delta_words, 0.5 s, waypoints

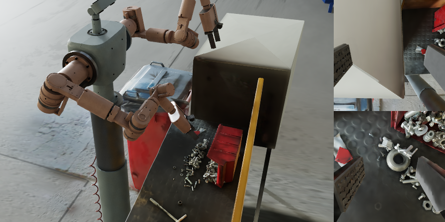R 133 1206 1567, 58 81 13, 21 0 -98, 61. L 250 866 1892, 28 95 -11, -34 -1 -94, 82. Camera 1296, 0 56 83, 100 0 0

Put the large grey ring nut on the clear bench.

R right 15 down 21 near 13 cw 3 open 1 L right 0
